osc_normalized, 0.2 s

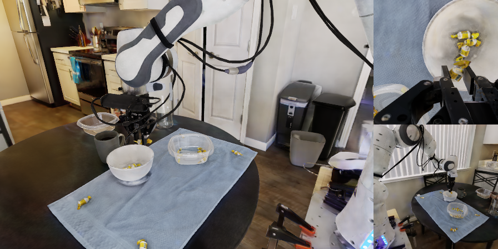R 653 109 137, 2 0 -100, 95 30 2, 22. Camera 130 571 502, 53 -74 -41, -82 -58 -1

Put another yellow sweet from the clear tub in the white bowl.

[0.052, 0.091, -0.112, -0.001, -0.001, -0.042, 1.00]
